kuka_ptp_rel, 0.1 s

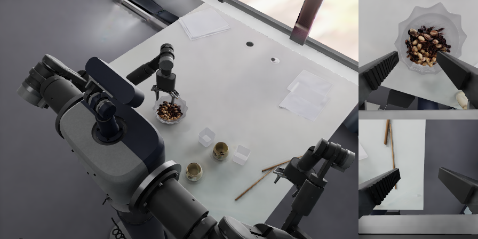R joints -58 64 87 -103 34 135 12, 450 -408 123, -4 1 -100, 1 -100 -1, 75. L joints -117 -94 126 -107 -18 134 -70, 434 276 97, -6 3 -100, 41 -91 -5, 74. Camera -158 -403 1240, 41 40 -82, 70 -71 0

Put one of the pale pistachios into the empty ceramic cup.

L: PTP_REL {A1 0.05, A2 0.15, A3 0.17, A4 -0.17, A5 -0.15, A6 -0.05, A7 -0.14}
L: GRIP(74.5)
